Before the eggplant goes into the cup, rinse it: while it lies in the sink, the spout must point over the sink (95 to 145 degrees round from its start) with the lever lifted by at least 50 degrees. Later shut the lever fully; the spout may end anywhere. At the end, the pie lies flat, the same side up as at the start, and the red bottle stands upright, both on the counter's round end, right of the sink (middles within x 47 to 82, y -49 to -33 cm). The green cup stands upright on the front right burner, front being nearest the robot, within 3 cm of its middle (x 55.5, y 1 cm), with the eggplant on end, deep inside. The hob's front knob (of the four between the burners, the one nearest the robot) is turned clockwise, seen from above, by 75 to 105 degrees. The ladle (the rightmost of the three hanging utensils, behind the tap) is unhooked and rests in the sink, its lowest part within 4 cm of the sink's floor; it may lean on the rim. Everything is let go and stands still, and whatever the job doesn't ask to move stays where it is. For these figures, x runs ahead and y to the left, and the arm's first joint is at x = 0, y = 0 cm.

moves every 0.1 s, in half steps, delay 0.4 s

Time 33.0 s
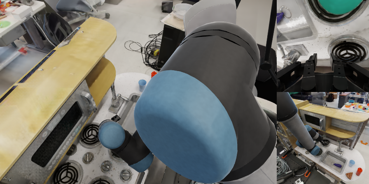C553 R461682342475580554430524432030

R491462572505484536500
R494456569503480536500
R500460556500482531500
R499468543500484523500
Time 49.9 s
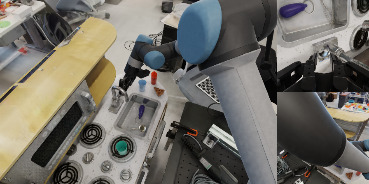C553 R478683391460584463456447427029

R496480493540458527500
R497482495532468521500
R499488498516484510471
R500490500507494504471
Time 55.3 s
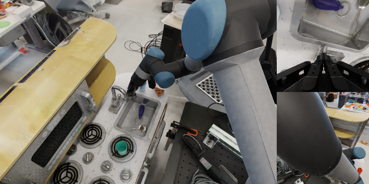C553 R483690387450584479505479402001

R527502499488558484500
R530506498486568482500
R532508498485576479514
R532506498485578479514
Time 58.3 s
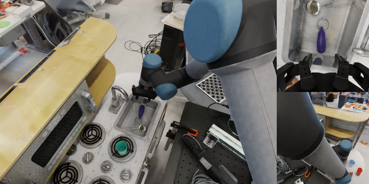C553 R507694385489599505402489518050

R496548499
R496534499
R499518498
R501512498
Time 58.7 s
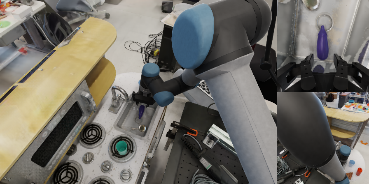C553 R506708386490599504403489520044

R501506496500500500460
R501504496500500500460
R501504496500500500460
R501502498498500499472
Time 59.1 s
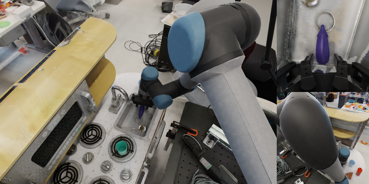C553 R506714386490599504403489520044

R503478497498500499474
R505452495500500500474
R507418496500500500474
R506404500
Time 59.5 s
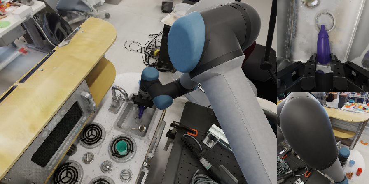C553 R506714386490599504403489520026

R504412501
R502432501
R500466500
R501486498
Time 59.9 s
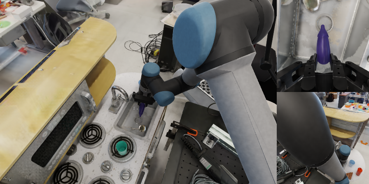C553 R507705386490599504403489520026

hold
hold
hold
hold
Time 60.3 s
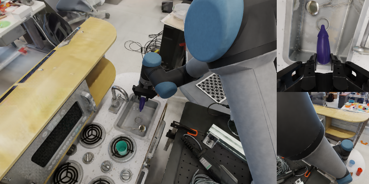C553 R507694386490599504403489520026

R496496491503486505490
R493490481508472508490
R488478461514444516490
R484472452519428522490
R481464439522410527490
R479462439523408529490
R480460435523404529490
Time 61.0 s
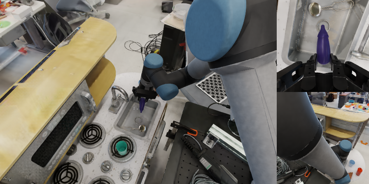C553 R506693383486599505401486508026

R480462437523404529490
R479458432522406533490
R477456430521410537490
R475446425517416546490
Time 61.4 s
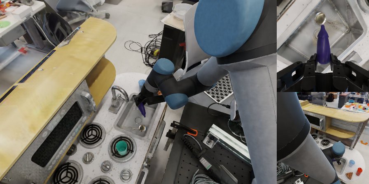C553 R502687373467594505415473454026

R471442422513420551490
R469436415505428559490
R468436413500434562490
R466440410497436565490
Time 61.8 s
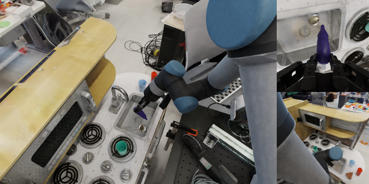C553 R498679360448585492462468413026

R465448408497436565490
R461460405497436564490
R462470403498438562490
R463480407499440558490
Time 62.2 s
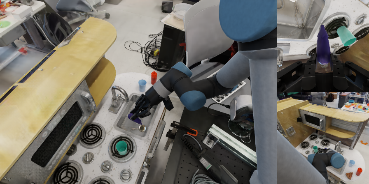C553 R493669346431566469510467406026

R466486410500444556490
R473492431499458541490
R482498450500470529490
R492502477499486512490
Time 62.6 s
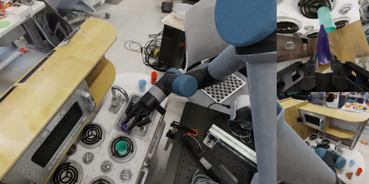C553 R486660326430532436562481424026

R496504491501494504490
hold
hold
hold
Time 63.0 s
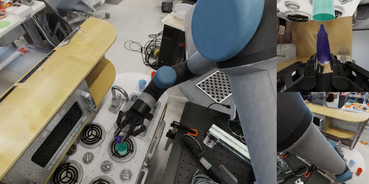C553 R481658315443517420581499442026

hold
R502524499
R502546499
R502566499
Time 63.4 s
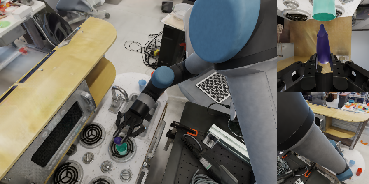C553 R481658314444516419582500443026

R502566501
R502562501
R500558500
R500536500
R500518500
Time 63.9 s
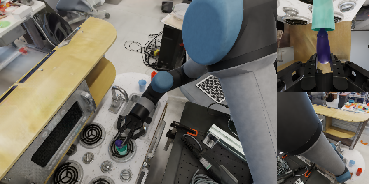C553 R481665314444516419582500443026

R501502502498500501524
R501500502498500501524
R499500502500500500524
R500500500500500500516
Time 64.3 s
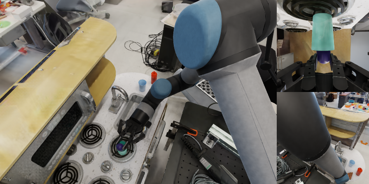C553 R482675314444516419582500443026

hold
hold
hold
hold
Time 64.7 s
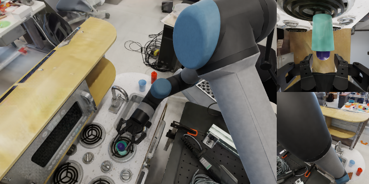C553 R482675314444516419582500443048

hold
R512494518
R524486535
R533462548
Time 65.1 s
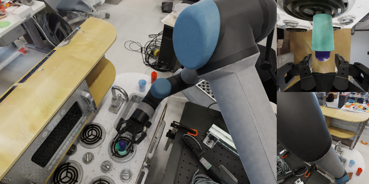C553 R482675314444515419582500443050

R531442548
R524438535
R514446524
R506468510
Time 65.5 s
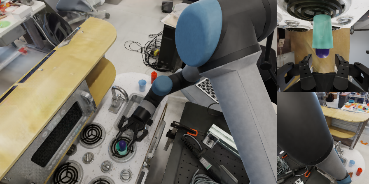C553 R484674317444515419582499443050

R503484505
hold
hold
hold
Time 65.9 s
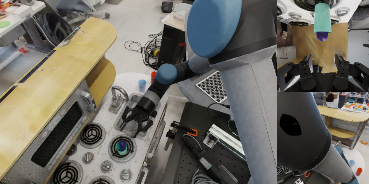C553 R488664323444515419582499443050

hold
hold
hold
hold
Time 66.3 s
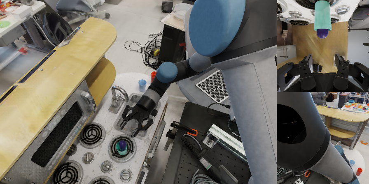C553 R488663323444515419582500443050

hold
hold
hold
hold
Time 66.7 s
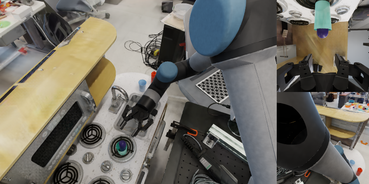C553 R488663324444515419582500443050

hold
hold
hold
hold
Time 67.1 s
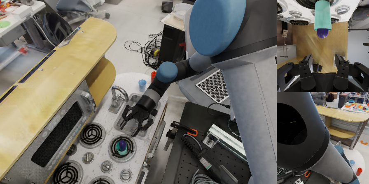C553 R488663324444515419582500443050

done
